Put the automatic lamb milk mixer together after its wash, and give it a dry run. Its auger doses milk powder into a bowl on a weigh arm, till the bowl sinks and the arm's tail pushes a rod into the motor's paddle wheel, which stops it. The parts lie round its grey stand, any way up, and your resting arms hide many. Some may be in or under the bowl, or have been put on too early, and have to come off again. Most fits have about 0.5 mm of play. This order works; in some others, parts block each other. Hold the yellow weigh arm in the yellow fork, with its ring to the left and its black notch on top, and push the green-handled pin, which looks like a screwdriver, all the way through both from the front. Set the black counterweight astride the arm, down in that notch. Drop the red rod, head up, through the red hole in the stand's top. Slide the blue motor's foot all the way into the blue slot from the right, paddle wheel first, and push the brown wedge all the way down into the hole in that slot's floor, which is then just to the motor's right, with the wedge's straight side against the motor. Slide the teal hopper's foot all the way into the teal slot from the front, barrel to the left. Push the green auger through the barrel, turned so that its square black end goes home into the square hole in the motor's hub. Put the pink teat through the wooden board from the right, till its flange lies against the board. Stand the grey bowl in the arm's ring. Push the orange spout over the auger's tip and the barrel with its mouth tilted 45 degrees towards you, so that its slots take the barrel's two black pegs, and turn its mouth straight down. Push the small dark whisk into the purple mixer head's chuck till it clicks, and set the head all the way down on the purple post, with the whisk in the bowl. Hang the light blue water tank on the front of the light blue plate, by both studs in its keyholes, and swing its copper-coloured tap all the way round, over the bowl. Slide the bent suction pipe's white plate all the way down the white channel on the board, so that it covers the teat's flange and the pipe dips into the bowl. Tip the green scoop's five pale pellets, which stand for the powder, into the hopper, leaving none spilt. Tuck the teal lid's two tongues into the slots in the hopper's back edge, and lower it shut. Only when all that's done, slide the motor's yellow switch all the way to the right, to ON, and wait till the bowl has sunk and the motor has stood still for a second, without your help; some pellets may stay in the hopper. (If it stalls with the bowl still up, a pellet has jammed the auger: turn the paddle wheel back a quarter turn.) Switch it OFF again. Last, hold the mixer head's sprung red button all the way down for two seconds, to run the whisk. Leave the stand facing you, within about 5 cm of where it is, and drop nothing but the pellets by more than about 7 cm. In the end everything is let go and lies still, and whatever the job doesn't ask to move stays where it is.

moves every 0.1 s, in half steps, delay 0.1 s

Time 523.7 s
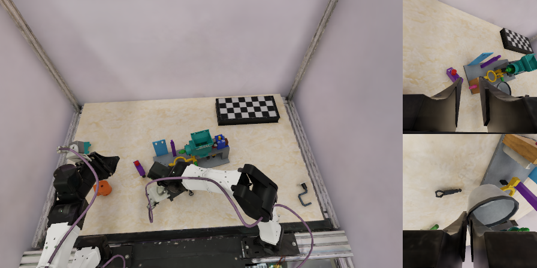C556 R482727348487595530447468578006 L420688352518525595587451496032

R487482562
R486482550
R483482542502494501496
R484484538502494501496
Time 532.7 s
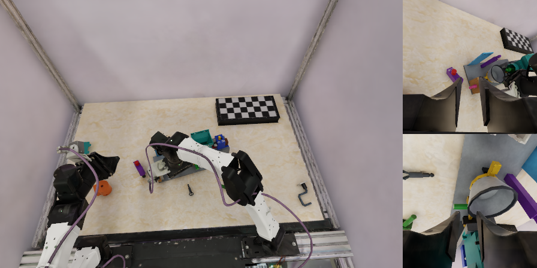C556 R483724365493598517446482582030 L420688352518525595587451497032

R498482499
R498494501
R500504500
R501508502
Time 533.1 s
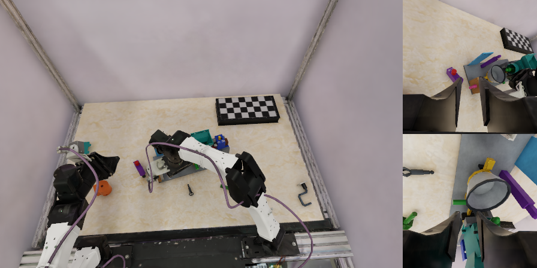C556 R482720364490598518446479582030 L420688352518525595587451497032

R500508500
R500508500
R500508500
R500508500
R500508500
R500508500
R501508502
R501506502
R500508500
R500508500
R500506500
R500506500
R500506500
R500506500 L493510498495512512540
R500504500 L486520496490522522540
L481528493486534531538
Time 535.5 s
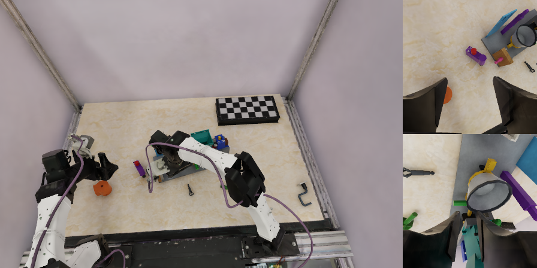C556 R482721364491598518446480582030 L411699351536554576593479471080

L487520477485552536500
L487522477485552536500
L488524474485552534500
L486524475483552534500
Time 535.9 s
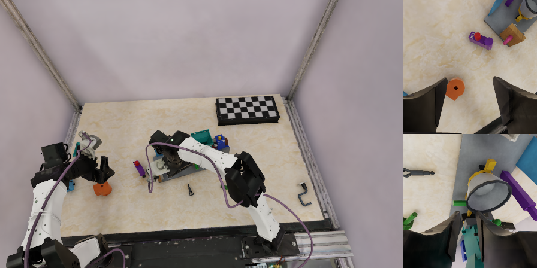C556 R482721364491598518446480582030 L409703350541566563587491452080

L481524477483550536500
L481526477482548537500
L480526475482548537500
L481528477480548537500
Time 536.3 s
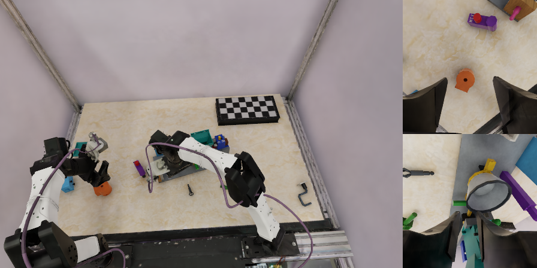C556 R482721364490598518446480582030 L405708348540578548577500436080

L483528476480550537500
L483528478480548537500
L483528478479548535500
L484528480479548535500
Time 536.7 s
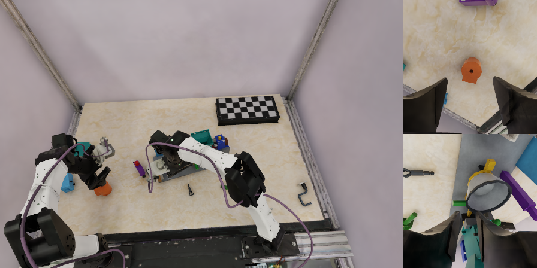C556 R482721364490598518446480582030 L402713347534588533561506421080

L484528480477548536500
L486530481478546538500
L486528481478546538500
L487528483479544535500
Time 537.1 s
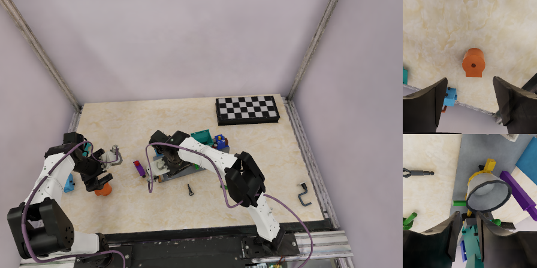C556 R482721364490598518446480582030 L400718345523595519542507409080

L486528481480540531500
L488526481479534527500
L492526479481530522500
L496528478480526518500
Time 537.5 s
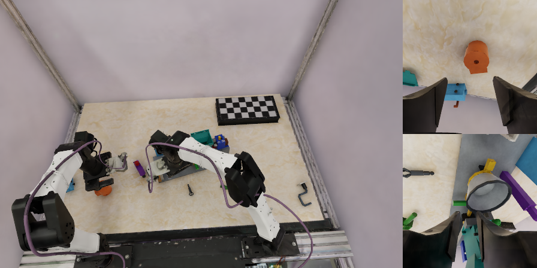C556 R482721364490598518446480582030 L398722346511599510525507403080

L498528480482524518500
L499528482482524516500
L501524481484520515500
L501518481486516510500
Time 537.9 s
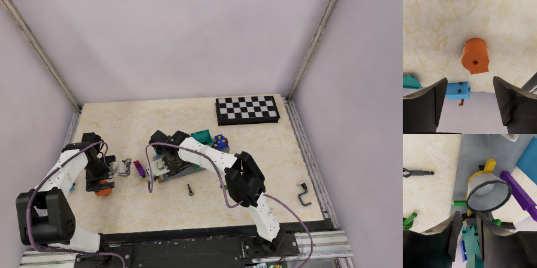C556 R482721364491598518446480582030 L398725345503600504515504401080

L501512483489510505500
L501508483490508501500
L503508482490506501500
L503508482489506499500
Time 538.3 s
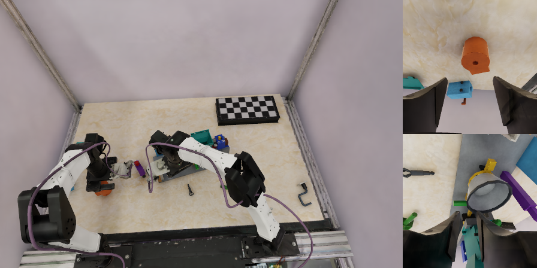C556 R482721364491598518446480582030 L397726345500600503511503401080

L503508482489504499500
L504506484491504498500
L504504486494502500500
L505500488
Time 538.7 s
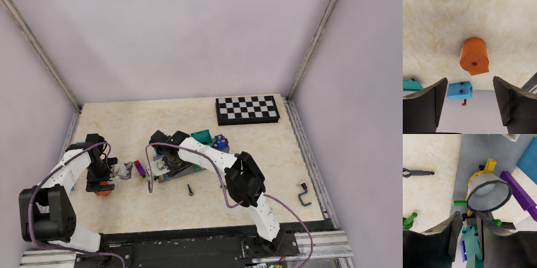C556 R482721364491598518446480582030 L397727345499600501510501400080

L504500493
L501498496
hold
hold
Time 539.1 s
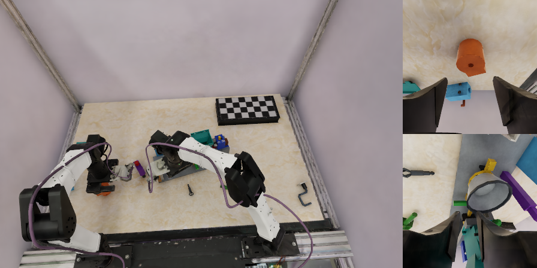C556 R482721364491598518446480582030 L398727343500600499509499400080

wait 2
L499516502
L501530502
L499532504
L500532513504498499500
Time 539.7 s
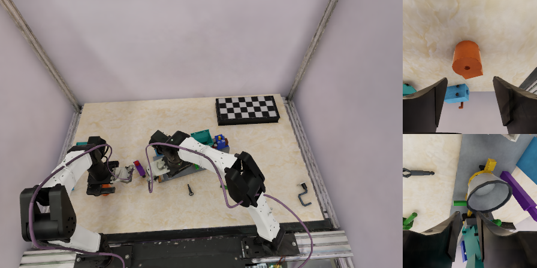C556 R482721364491598518446480582030 L398729341500600497509497400080

L500530521506498498500
L500528521506498498500
L499528517506498498500
L501524516506498498500
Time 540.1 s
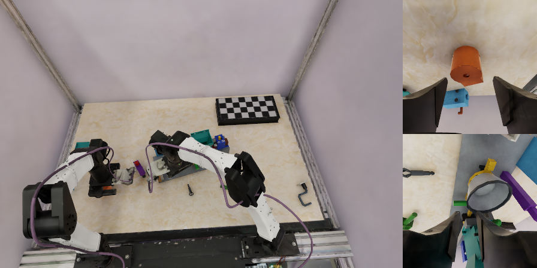C556 R482721364491598518446480582030 L398733341500600497509497400080

L500524515506498498500
L501520516506498498500
L500520515506498498500
L500520515506498498500
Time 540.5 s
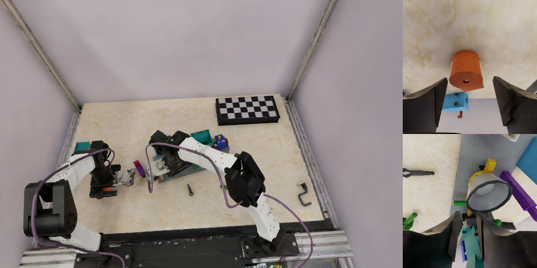C556 R482721364491598518446480582030 L398736341500600497509497400080

L500518515
L500514515
L500510515
L500506513
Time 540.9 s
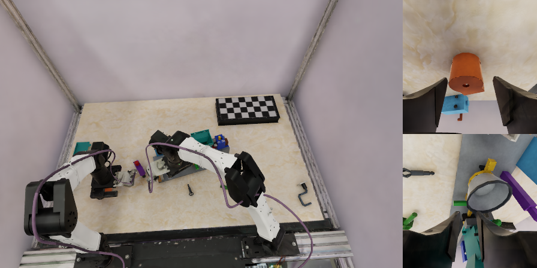C556 R482721364491598518446480582030 L398737342500600497509497400080

L500506513
L500506508
L502504506
L501502504
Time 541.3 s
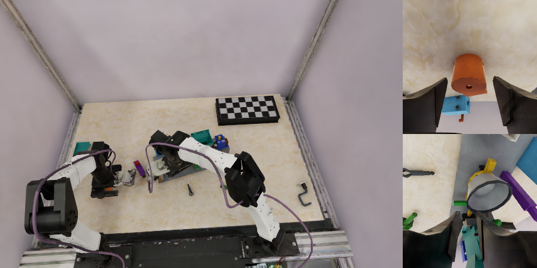C556 R482721364491598518446480582030 L398738343500600498509498400080

hold
hold
hold
hold
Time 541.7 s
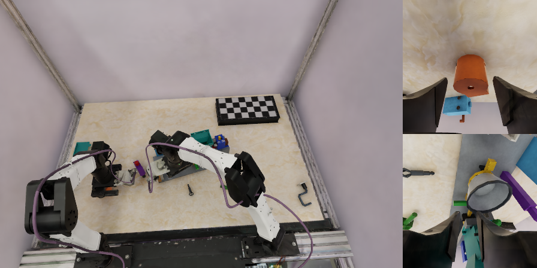C556 R482721364491598518446480582030 L398738343500600499509499400080

hold
hold
L501500498498498501460
L501500498498498501460
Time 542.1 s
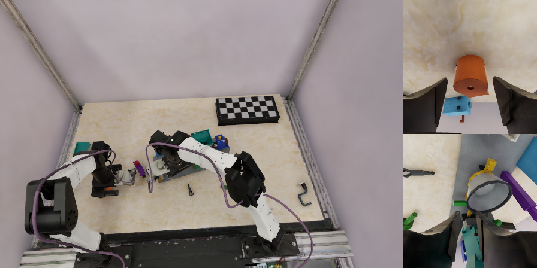C556 R482721364491598518446480582030 L398738343500600499509499400075

L500500500500500500460
L498498501500500500460
L498498501500500500460
L501498502500500500460
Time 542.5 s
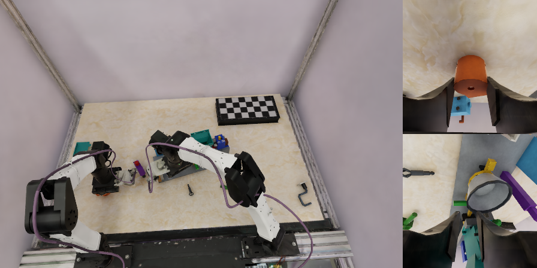C556 R482721364491598518446480582030 L398738343500600499509499400053

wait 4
R514490483502508506500 L501476502
R528480467503516510500 L500452500
R544466452505528517500 L501434502500498494490
R544444452510534526500 L501420504502494485490
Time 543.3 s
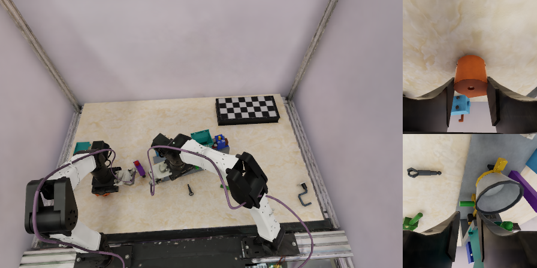C556 R486723361492598517448482583030 L398737343501600498509498400053

R544436458512542534500 L509416504505492474490
R546440466513548538500 L515416500504490463490
R545452474509550539500 L529418500502490456490
R545458483507552540500 L542418502502490449490
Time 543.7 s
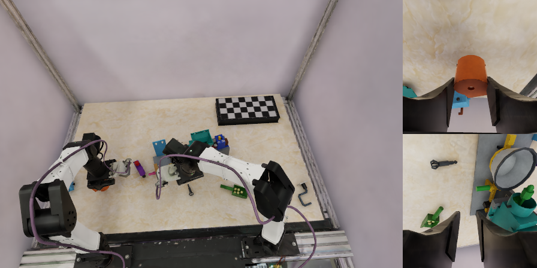C556 R496714352483596523466472590030 L399727345512599499516497401053

R540460493505552540500 L560422507503492445490
R535462498504552543500 L571430508502492441490
R533462507502552543500 L585442513499492440490
R532462511502550543500 L592448517498490438490
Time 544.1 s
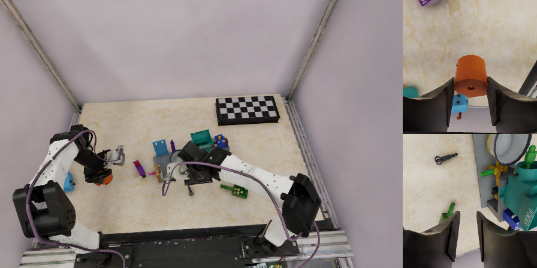C556 R504709347473591531491465593030 L405716348534594503521496402053

R531460514501548546500 L598450521498486438490
R529460514500546548500 L603450526500484437490
R528460517500544548500 L607452531500484437490
R527458519500542548500 L611454536502484437490
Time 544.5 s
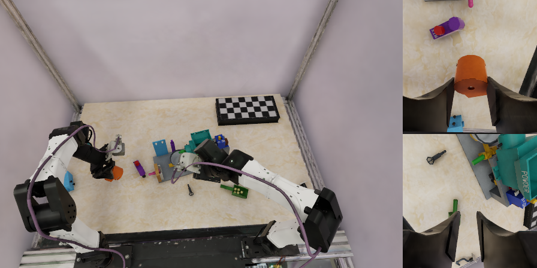C556 R512703348465585540518464592030 L415712351557582505526488404053

R511470518499530538500 L589462532504490451490
R514472519499530538500 L584466538507488454490
R518470520499530540500 L582470538507488454490
R534468523500536544500 L587476539505488453490
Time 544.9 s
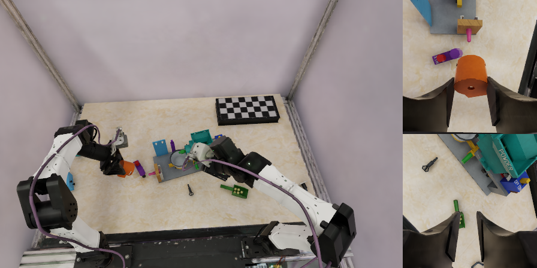C556 R517699349459578547539469586030 L427709355572569509529482406053

R541458526503538547500 L588480537504490451490
R543456527506538548500 L581482535505490453490
R544462529508538548500 L574482532506490457490
R548472530507538546500 L567482530507492460490
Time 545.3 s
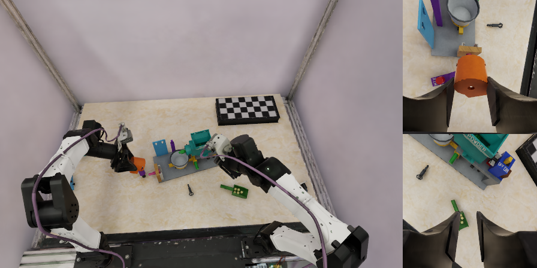C556 R527695351456569557561476576030 L437709358582555513531475408053

R551476531507538546500 L561476532510494464490
R551478531509538545500 L555470530513496467490
R551480533511538545500 L548468528514496469490
R549484532512536542500 L544466522514498471490
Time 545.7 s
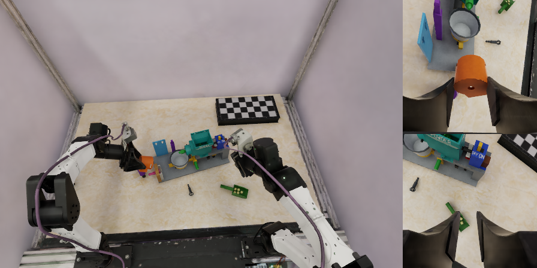C556 R538694353459560569580487559030 L444711361588544517533469411053

R547486534513536544500 L542464521515498473490
R539486534513534544500 L541462519517500474490
R533486536515534545500 L541460517517500474490
R523480535518532547500 L538458516520502475490
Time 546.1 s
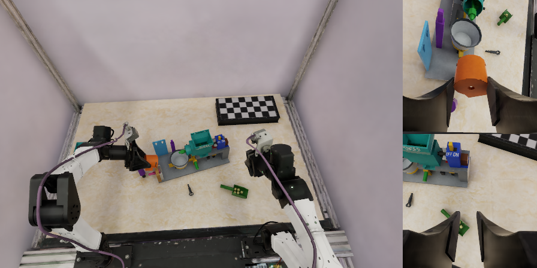C556 R548696355466551579592500539030 L448713363591537520534465413053

R518476534520532546500 L536456517520502477490
R514468533522532548500 L534456515521502479490
R512462534523530550500 L533456513521502479490
R508464529519522538500 L532458511521502479490
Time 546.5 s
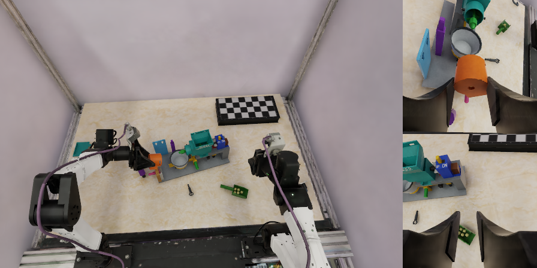C556 R551697356472541587596517523030 L451713365593530523534463414053

R505466526516514527500 L531458512521502479490
R502468522515506514500 L531458514521502479490
R502474520511504509500 L529460514520502482490
R503482516508502506500 L529466512520504482490
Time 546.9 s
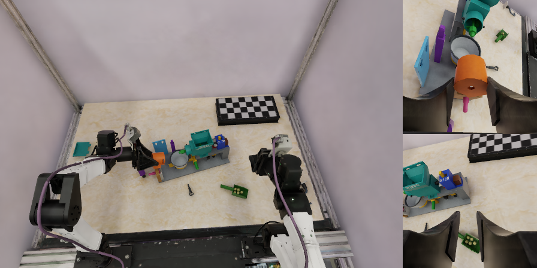C556 R552694358474532591595526518030 L454713366594523526533461414053

R502484514507502504500 L528474511518504482490
R502488514506502505500 L528480509516502483490
R499492511 L527482507514502483490
R500496506 L526476509516500483490
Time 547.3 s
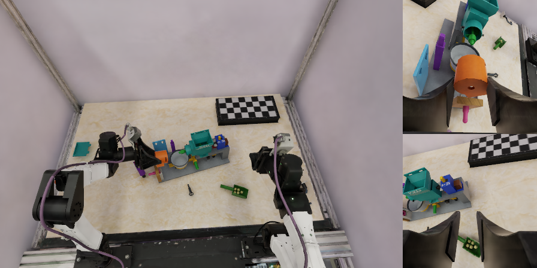C556 R552692359475529592594528517030 L457713367595516528532460414053

L524476510518500484490
L524478510518498484490
L524478510518498484490
L522476510518496484490
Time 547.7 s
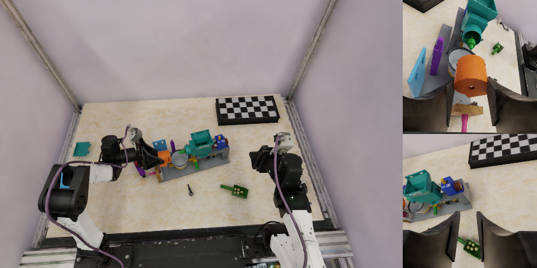C556 R552692360474529592594529517030 L460714368596509528529458414053

L520476511518494484490
L520474513518494489490
L522474512518496491490
L523472514517496495490
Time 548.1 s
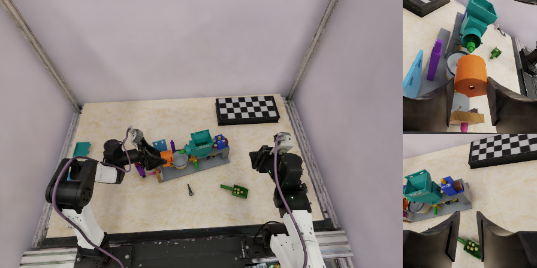C556 R552692360474529592594529517030 L463714369596503529527456415053

L523474514518496497490
L523476516518496497490
L523476520518496497490
L523476522518496497490
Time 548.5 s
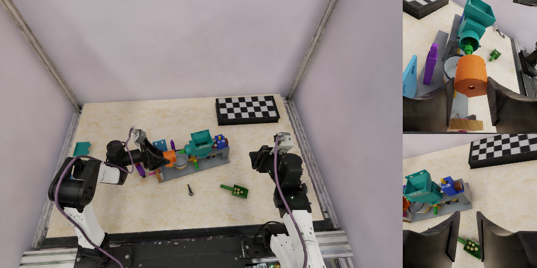C556 R552692360474529592594529517030 L466715368596502528526456414053

L524472524518494497490
L524468526518494497490
L524468526520494496490
L524472526518494497490
